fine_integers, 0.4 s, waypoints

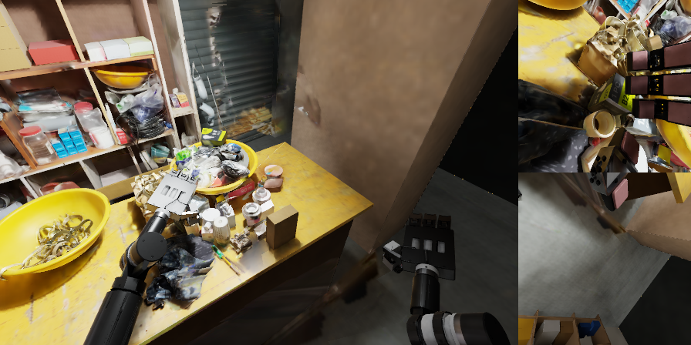R 517 -473 144, 76 18 -62, 19 -98 -6, 117, tips -37 85 167, 69 210 227, 67 239 202, 64 257 170. L 751 245 147, 41 -68 -60, -85 -53 2, 29, tips -21 -99 155, -26 -131 148, -38 -147 121, -39 -166 96. Base. Camera 112 -4 816, 78 -2 -62, -3 -100 0
51667,-47348,14441,-27016,-2138,-12953,11700,-3661,8465,16741,6882,21041,22693,6679,23862,20246,6425,25735,16992,75126,24473,14702,21657,-11903,10674,2926,-2087,-9943,15496,-2551,-13078,14786,-3800,-14657,12113,-3868,-16553,9564,0,0,0

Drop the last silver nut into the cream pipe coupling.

51645,-47372,14428,-27013,-2125,-12956,11700,-3735,8467,16672,6881,21041,22693,6663,23860,20245,6360,25719,16986,75455,24306,14619,21644,-11928,10675,2854,-2079,-9968,15433,-2552,-13089,14795,-3770,-14604,12067,-3856,-16572,9576,0,0,-5
